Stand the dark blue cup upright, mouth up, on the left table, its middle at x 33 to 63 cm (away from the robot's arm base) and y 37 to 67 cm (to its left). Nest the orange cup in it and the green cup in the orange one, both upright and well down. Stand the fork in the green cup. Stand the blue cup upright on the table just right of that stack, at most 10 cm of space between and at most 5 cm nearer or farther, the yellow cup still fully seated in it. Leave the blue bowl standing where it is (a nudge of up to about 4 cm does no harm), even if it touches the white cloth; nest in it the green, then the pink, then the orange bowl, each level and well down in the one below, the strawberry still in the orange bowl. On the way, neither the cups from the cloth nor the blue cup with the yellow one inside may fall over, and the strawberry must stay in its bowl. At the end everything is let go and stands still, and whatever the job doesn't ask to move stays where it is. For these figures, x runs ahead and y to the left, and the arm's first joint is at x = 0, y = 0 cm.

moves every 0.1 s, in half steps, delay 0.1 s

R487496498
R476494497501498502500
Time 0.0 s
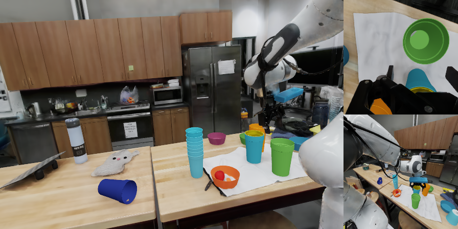C514 R610578436518598494413513453088e600470329

R448486492499496504500
R421480487500494506500
R421478486500494506500
R415472481500494506500
R412468478500494506500
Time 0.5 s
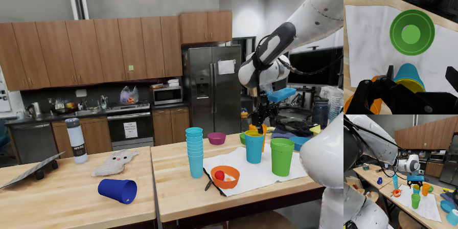C514 R600577436516599494414511449088e600470328

R406466477500494506500
R424470481500496506500
R422468481500494506500
R419468480500494506500
R409466481500494506500
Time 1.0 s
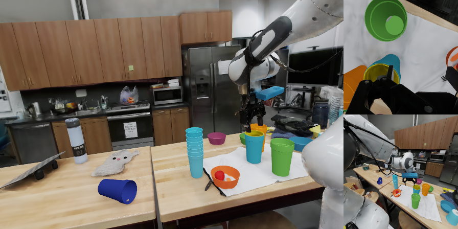C514 R585574434513599495417508445088e600470325

R422468483499496504500
R420468484499496504500
R418466484500496506500
R410464483498494507500
R425468484498496507500
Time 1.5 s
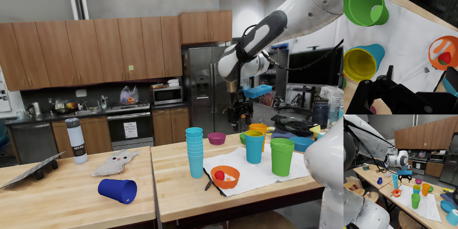C514 R570570431509599496419505441088e600470324

R423468485497494505500
R418468484498494507500
R408466485498494507500
R421470487499496504500
R419474488497496505500
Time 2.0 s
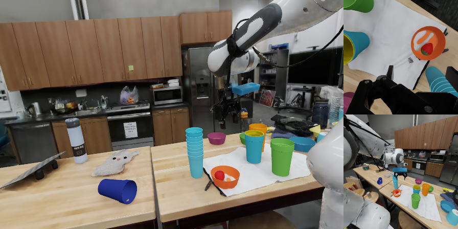C514 R555566429506600497422502437088e599470324

R415476487497494505500
R405478488495494506500
R420480490497496503500
R416484491495496504500
R412486490495494506500
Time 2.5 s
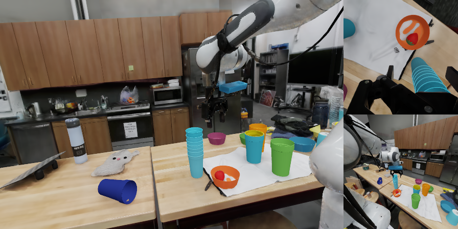C514 R541563426503600498425500434088e598470326

R403486489495494506500
R418488490497494505500
R414490492497494505500
R410490491497494505500
R398492492498494507500
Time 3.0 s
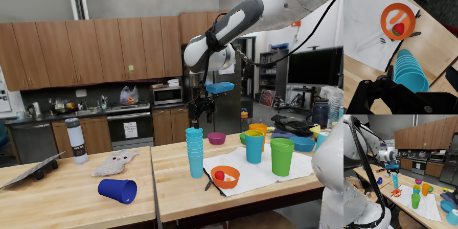C514 R526562423500600497429498430088e595470329

R413492494498496507500
R410494497498494507500
R405496496498494509500
R394496495500494508500
R410496497500496506500
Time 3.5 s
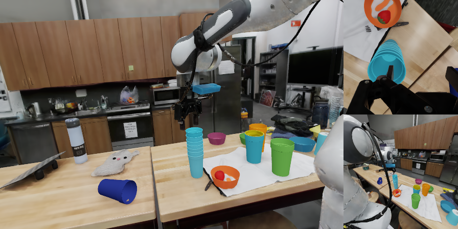C514 R512561421497600496432495427088e591470334

R407502496500496506500
R405506496498494509500
R396512495498494509500
R415510495498496507500
R413518496498496507500
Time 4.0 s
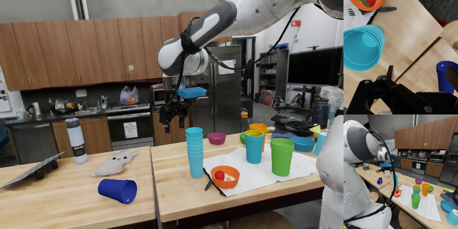C514 R496563419493600496436493423088e586470340

R410524497498494507500
R401530495500494508500
R415526495500496506500
R415530495500496506500
R413532496500496506500
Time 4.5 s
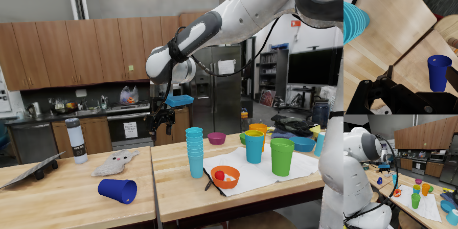C514 R483569417490599495440491421088e579472346

R405536496500494508500
R420530498500496506500
R418532497500494506500
R414534498502494506500
R406536498502494506500
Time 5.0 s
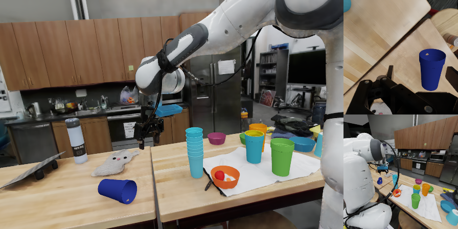C514 R470576414487599494443488419088e572475353

R419530501501496504500
R416532499501494504500
R411534501502494506500
R406536500502494506500
R417532501502496506500
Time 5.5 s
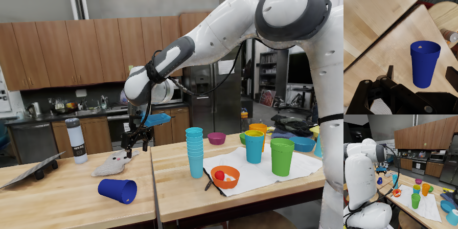C514 R456583412484598493447485416088e565480359

R423530501504496505500
R433524505503496503500
R438518503
R445514504503498503500
R451510504
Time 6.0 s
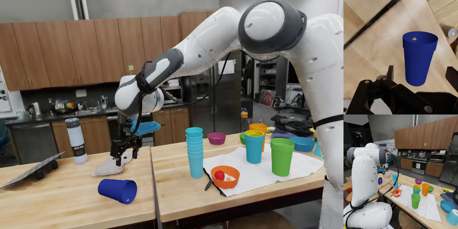C514 R446589411482598492450484415088e558485364

R458508506503498503500
R464506506
R466504506
R468504505503498503500
R468504503
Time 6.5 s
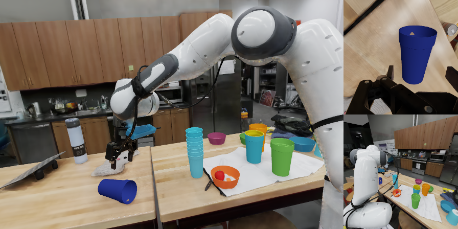C514 R441591411482598492452484414088e555488365

R470504505
R476500505
R481498506
R483496505
R485494506
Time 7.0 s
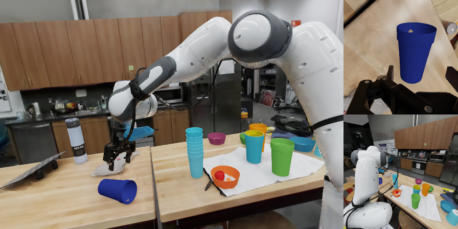C514 R439593410481598492452483414088e553490366

R487494504
R488496503
R492498502
R496500501
hold
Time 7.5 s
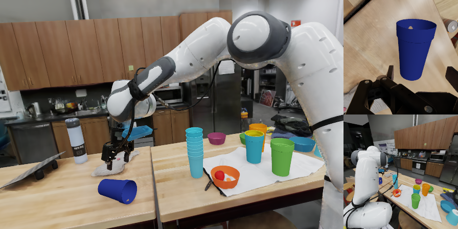C514 R437592411480598493452484413088e552490366

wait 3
R499510498
R496522495
R493544490
R491564484
R489574484
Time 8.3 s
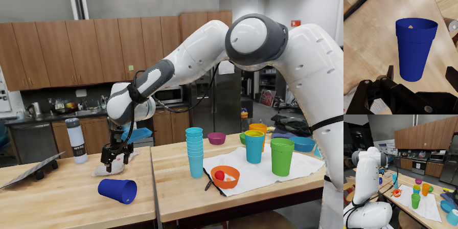C514 R436595410480598493452484414088e551492367

R492578486
R493574492
R496564495
R499546498
R500538500
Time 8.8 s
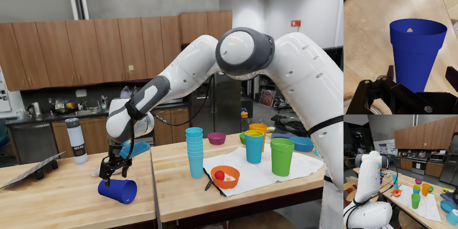C514 R433609408480598492453484413088e547497370

R501530502
R499526504
R499524504
R499522504
R500514506
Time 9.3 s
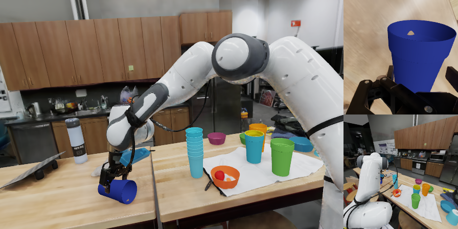C514 R432614407480598492453483414088e545500371

R500514506
R500514506
R500518506
R500514506
R500510506
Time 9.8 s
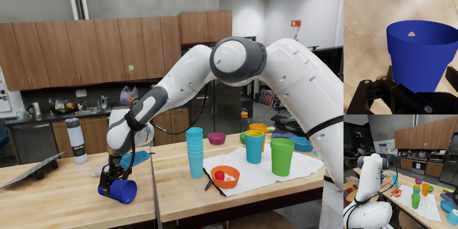C514 R432617407480598492453483414088e544501372

R500504508502500499460
R502502508502500499460
R502500508502500499460
R504500505502500499460
R503500503500500500460
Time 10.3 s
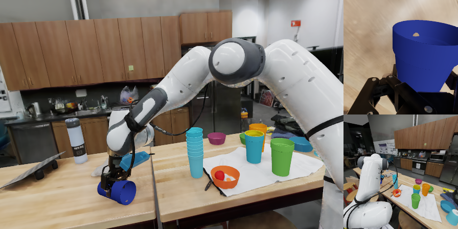C514 R432618407480598493452484414075e543502372

R502500501500500500460
hold
hold
hold
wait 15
R503490497
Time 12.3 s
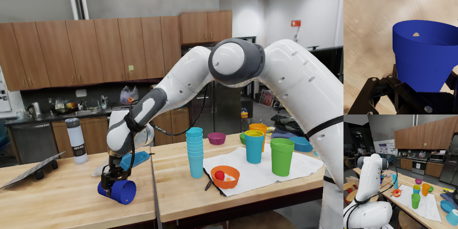C514 R432618408480598493452484414075e543501371

R503478497
R501458498496504499490
R501440496491506498490
R500432494484514494490
R496430495475520493490
R491442496468528491490
R487458498462534490490
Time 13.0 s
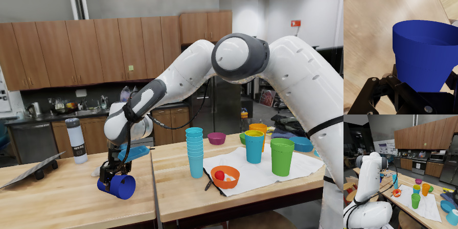C514 R433611406482597487447479418075e544499371

R482470495458536491490
R476478495456538492490
R472484496456538492490
R468484497455538490490
R468482497454538491490
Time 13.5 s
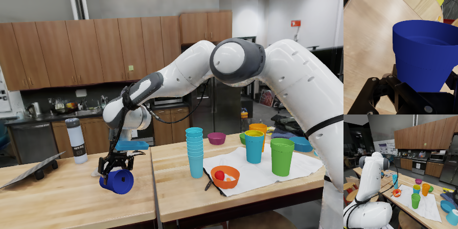C514 R433606404483593468430465437075e545502374

R468480499454538491490
R469478501454540493490
R471478500454540491490
R473476500454538491490
R473474500454538491490
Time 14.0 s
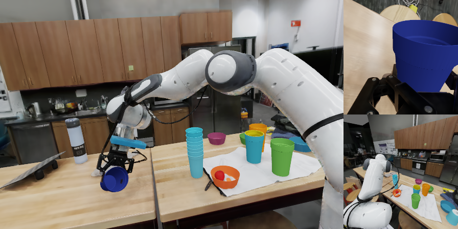C514 R430604403478583449417457465075e544508380

R473474500454538491490
R475472501454538491490
R477472500453538489490
R477470500451538489490
R477470500451538489490
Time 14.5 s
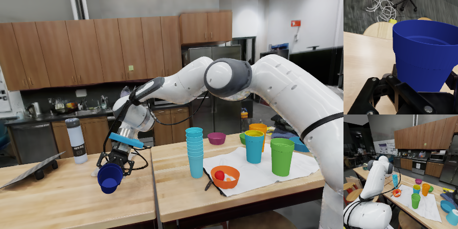C514 R428603401469570435410457497075e544513384

R480470502452536491490
R482470501452536491490
R483468499451536489490
R487468498451536489490
R488468495453536489490
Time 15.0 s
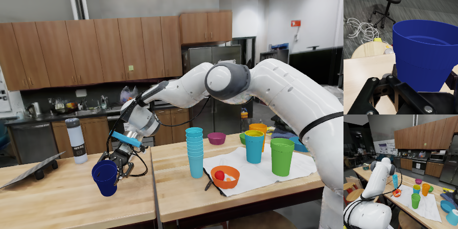C514 R425600400456553427411464528075e546516388

R488468495453536489490
R487470498453538489490
R487472498455538488490
R489472497455538488490
R491480498459532489490
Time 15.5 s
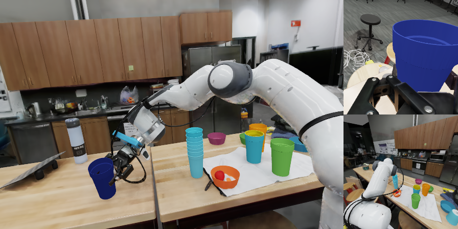C514 R422598399442536427419481555075e549516391

R495490497464528490490
R496496501472520491490
R496500501479514493490
R495498504484510496490
R491498505487508498490
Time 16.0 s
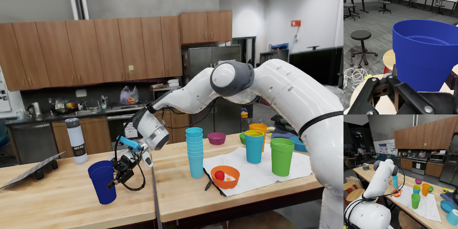C514 R422601398434527430426494567075e551516392

R492492507489506499490
R492494507492506500490
R490494509492504500490
R490494509492504500490
R490490509492504502490
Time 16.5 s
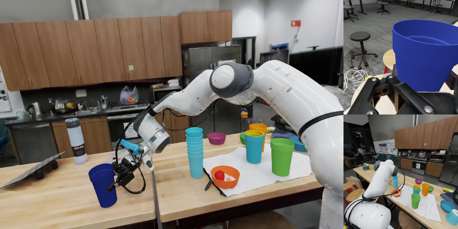C514 R422603398433527430427496568075e551517393

R490486509494504502490
R489482512494504502490
R489480512494504502490
R489480512494504502490
R491480511494504502490
R490482509494502502490
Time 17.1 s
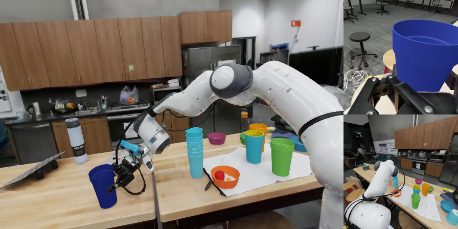C514 R422604398433526431428497569075e551518393

R494488508
R495496506
R496500501
hold
hold
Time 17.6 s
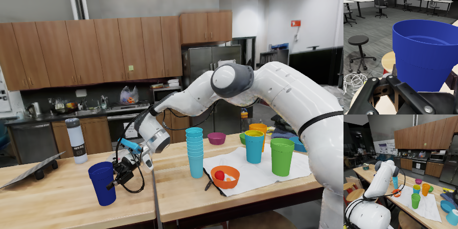C514 R421602399431524431429498570075e552518394

hold
hold
hold
R501506498
R501514498
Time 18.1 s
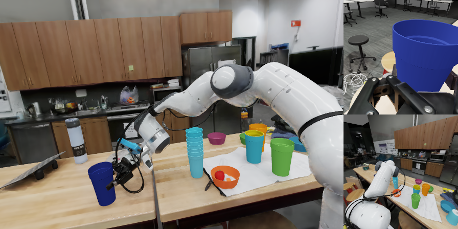C514 R421602399432524431429498570075e552519394

R501514498500500500514
R499510498500500500514
R500506500500500500514
R500502500502500501508
hold
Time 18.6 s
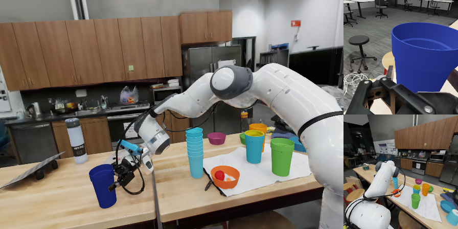C514 R421603399432524431429498570088e552520395

hold
hold
hold
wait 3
R512498511
R523494522
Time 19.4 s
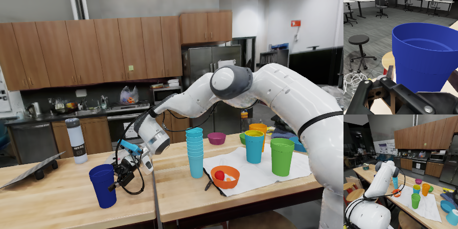C514 R421603399432524431428497570088e552520395

R535490536
R543484542
R545478539
R543478533
R538482522
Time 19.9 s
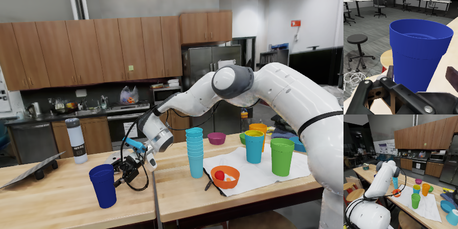C514 R425603405431524432429497571088e554519396

R534484515
R530488510
R529488508
R529488508
R529488508
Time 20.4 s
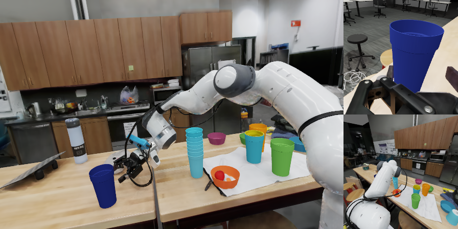C514 R428602409431524432429496571088e556518397

R527488507
R524490503
R521490500
R518492497
R517492495
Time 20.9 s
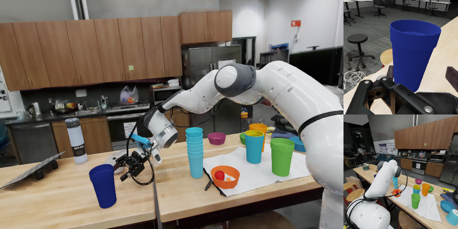C514 R430601410431524432429496571088e557518397

R515492496
R513496496
R509498495
R505500496
hold
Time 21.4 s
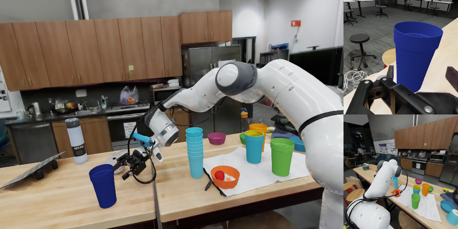C514 R432600410432524431428497570088e558517397

hold
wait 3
R507498510
R516496518504498499500
R536488537508496498500
R552480551512494497500
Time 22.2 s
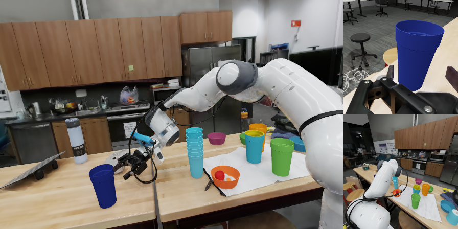C514 R434600411432525431428497569088e559516397

R546478549510494497500
R549474554512494497500
R552476556513492496500
R555476559516492497500
R541480548512492499500
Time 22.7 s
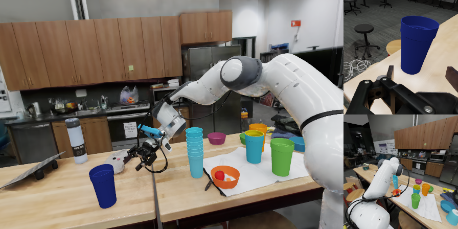C514 R445597421436533431425494566088e563512397

R544480550512492499500
R546482551512492499500
R553480560514492498500
R541482548512494499500
R544480552512492499500
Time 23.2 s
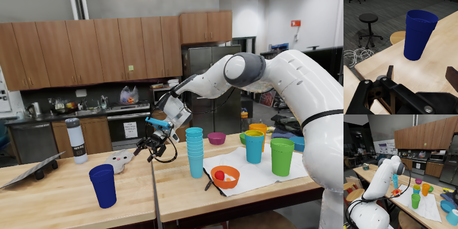C514 R456593430440541431422491562088e567509397

R549480553514490498500
R555480559516490499500
R541484548513492500500
R546484549513492500500
R550488550515490502500
